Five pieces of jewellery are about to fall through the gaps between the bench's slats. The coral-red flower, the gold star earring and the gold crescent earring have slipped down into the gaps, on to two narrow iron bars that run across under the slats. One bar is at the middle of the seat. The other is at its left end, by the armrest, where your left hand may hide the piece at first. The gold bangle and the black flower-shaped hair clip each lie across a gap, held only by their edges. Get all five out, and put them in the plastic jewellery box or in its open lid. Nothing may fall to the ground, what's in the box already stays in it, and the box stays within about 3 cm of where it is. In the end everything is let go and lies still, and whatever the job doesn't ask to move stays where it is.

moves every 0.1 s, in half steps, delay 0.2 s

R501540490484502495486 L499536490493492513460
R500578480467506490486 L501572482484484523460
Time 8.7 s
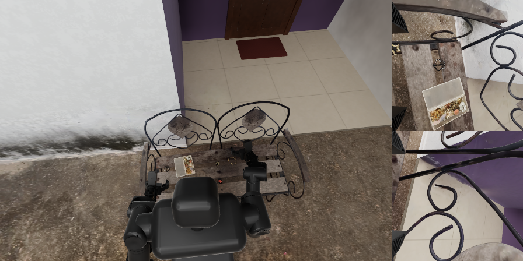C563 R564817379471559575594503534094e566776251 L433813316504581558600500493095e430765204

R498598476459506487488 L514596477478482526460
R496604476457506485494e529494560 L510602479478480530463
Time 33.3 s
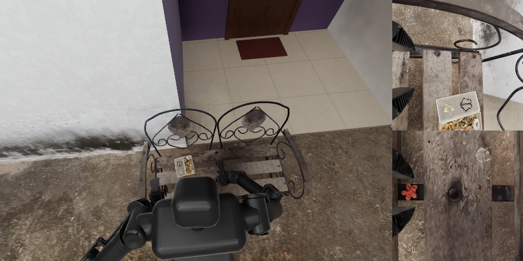C563 R539875325499599510600500510039e589766275 L432824306492585553599503510052e387746210

R498502500500498500470
R498502500500498500480
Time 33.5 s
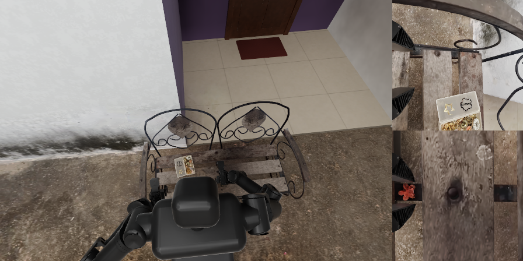C563 R539876325499599510600500510025e588766275 L432824306492585553599503510052e387746210

R498502500500500500480
R498502498500500500480
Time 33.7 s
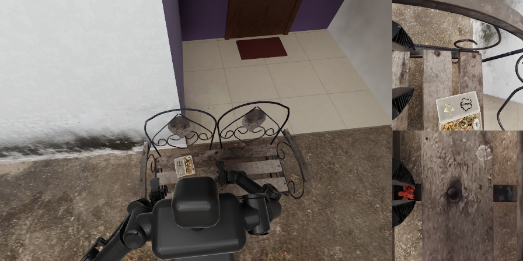C563 R538876325499599511599500510020e588766275 L432824306492585553599503510052e387746210

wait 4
R498474496
R500448494
R480434503
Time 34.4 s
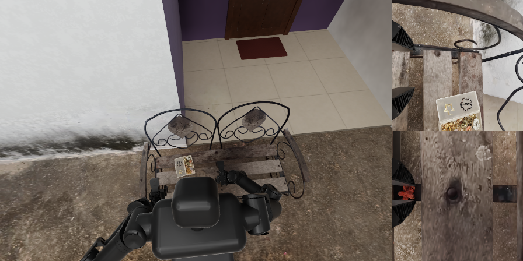C563 R538875325499599510600500510020e589766275 L432824306492585553599503510052e387746210

R461436511502498502490
R420438524504494504490
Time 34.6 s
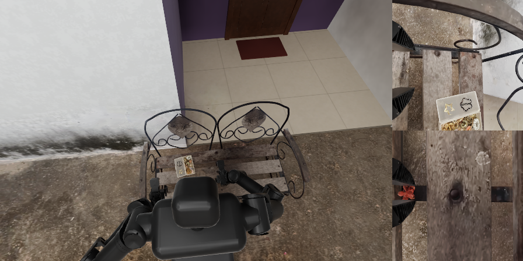C563 R538870325500599510600499510020e591765274 L432824306492585553599503510052e387746210

R397440538508492501490
R375460548508492503490
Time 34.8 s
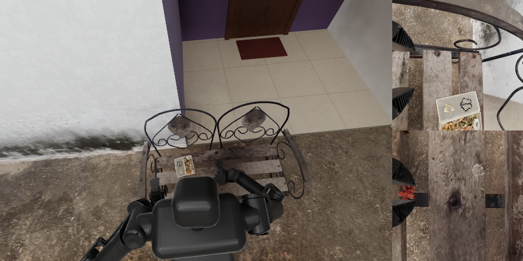C563 R533864326500599511599499511020e590765275 L432824306492585553599503510052e387746210

R373484546506494504490
R375498546506494502490e392524536
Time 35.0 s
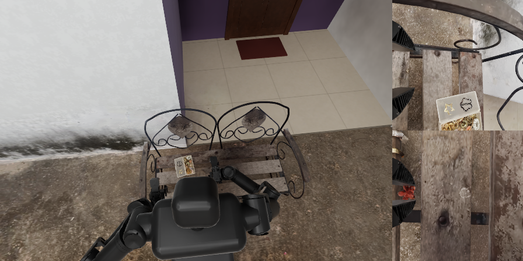C563 R519858331498599514599500514020e582768279 L432824306492585553599503510052e387746210

R375498546508492501490e391514538
R377500539508492501490
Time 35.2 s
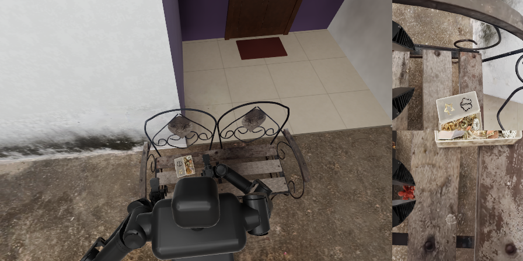C563 R506858336497599517599500516020e571770283 L432824306492585553599503510052e387746210

R382500537508492501490
R412514525506494502490
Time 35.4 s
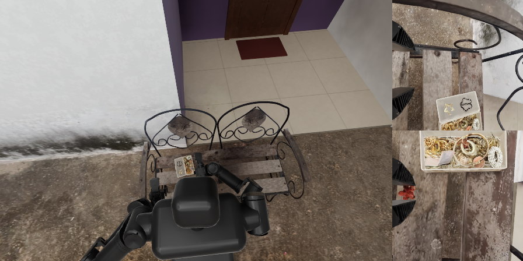C563 R497857339496598519598500518020e563771285 L432824306492585553599503510052e387746210

R439524521506496500490
R467538513
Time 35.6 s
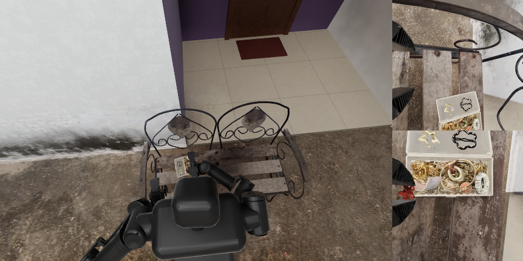C563 R483858343494597522598501521020e553770289 L432824306492585553599503510052e387746210

R469540508e458484525
R488526505500498500514e479488520
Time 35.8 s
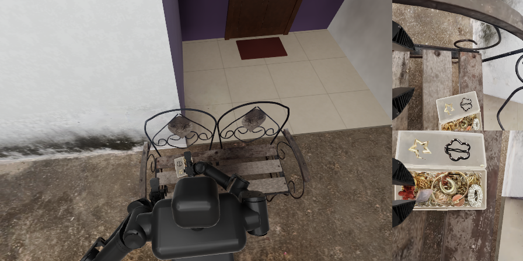C563 R479862344495597523598500521020e547769291 L432824306492585553599503510052e387746210

R498508504502498498511
R502500502500498500509
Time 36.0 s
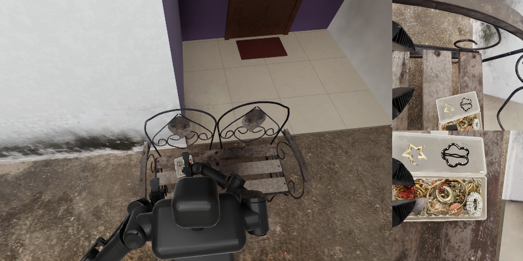C563 R477865345494597523598501521020e545768293 L432824306492585553599503510052e387746210

hold
hold
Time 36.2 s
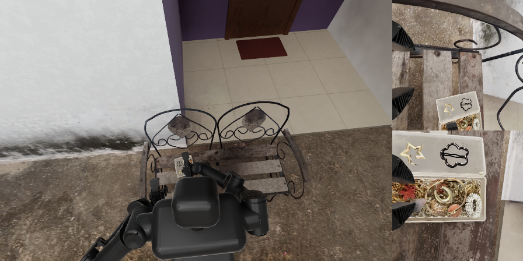C563 R477865345495597524598500522029e544768293 L432824306492585553599503510052e387746210

hold
hold
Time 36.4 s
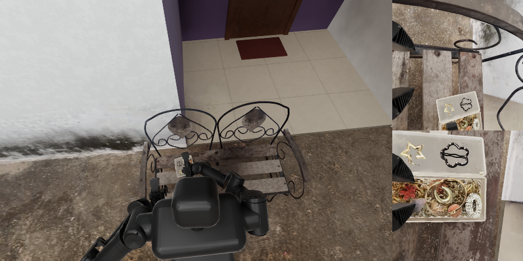C563 R477865345494597523598500522029e544768293 L432824306492585553599503510052e387746210

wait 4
R506454500
R514410501502500500500
R519388509506502502500
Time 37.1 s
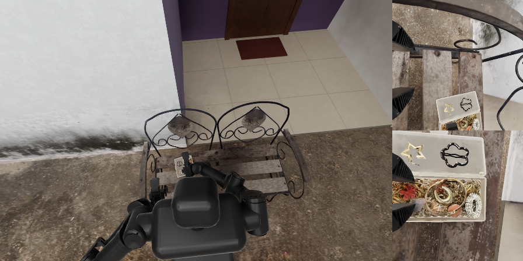C563 R478862344495597523597500523029e547768293 L432824306492585553599503510052e387746210

R524388504508502503500
R514434503506500504500
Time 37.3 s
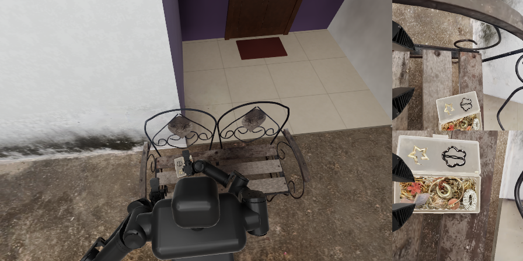C563 R480854345495597524597499522029e551769293 L432824306492585553599503510052e387746210

R504480502
hold
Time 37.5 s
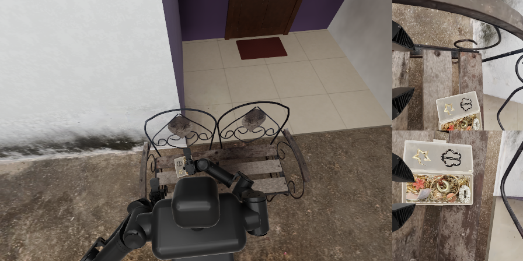C563 R482842346494596527598500522029e556769292 L432824306492585553599503510052e387746210

hold
hold
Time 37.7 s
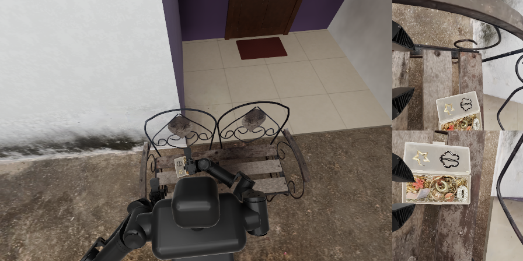C563 R482842346494596527597500522029e556769291 L432824306492585553599503510052e387746210

hold
hold
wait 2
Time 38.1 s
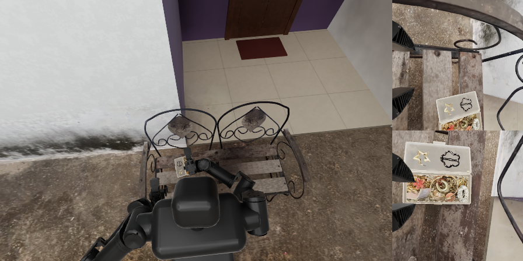C563 R482843346494596527597500522029e556769291 L432824306492585553599503510052e387746210

hold
hold
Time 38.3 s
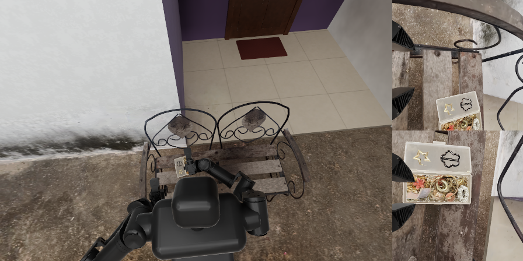C563 R482843346494596527597500522029e557769291 L432824306492585553599503510052e387746210

hold
hold
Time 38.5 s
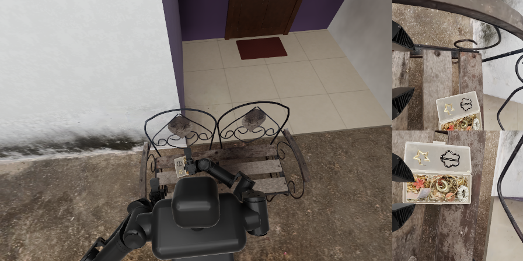C563 R482843346494596527597500522029e557769291 L432824306492585553599503510052e387746210

hold
hold
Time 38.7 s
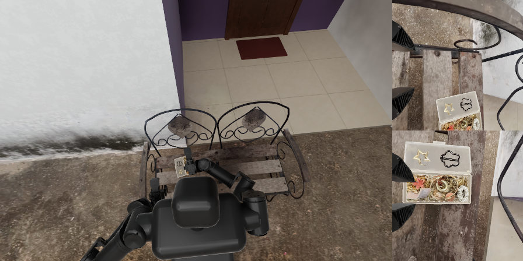C563 R482843346494596527597500522029e557769291 L432824306492585553599503510052e387746210

hold
hold
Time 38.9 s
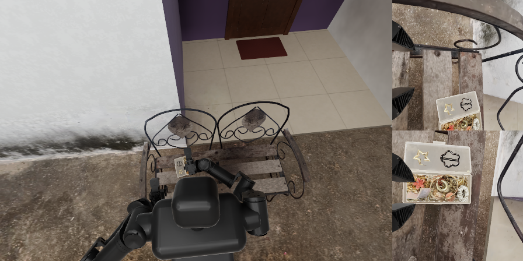C563 R482843346494596527597500522029e557769291 L432824306492585553599503510052e387746210

hold
hold
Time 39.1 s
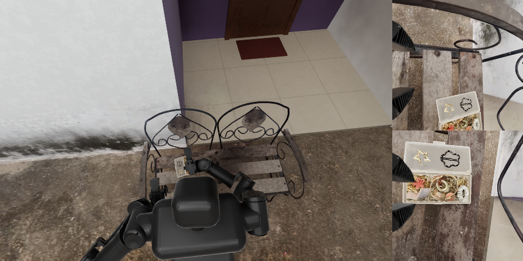C563 R482843346494596527597500522029e557769291 L432824306492585553599503510052e387746210

done
